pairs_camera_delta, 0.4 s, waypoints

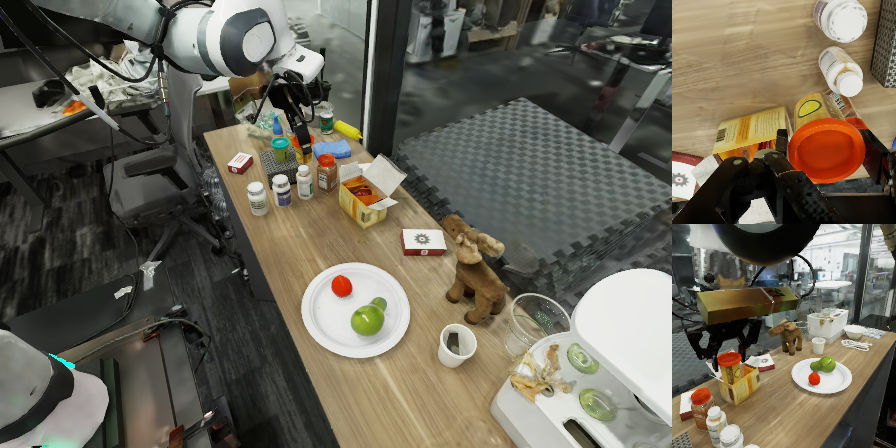R -74 -184 788, 19 61 77, -31 -71 64, 50. Camera 644, 0 -69 -72

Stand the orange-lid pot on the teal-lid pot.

position x=-60 y=-78 z=+84 rotation rx=-2.0 ry=-4.0 rz=-5.1 grip=-40
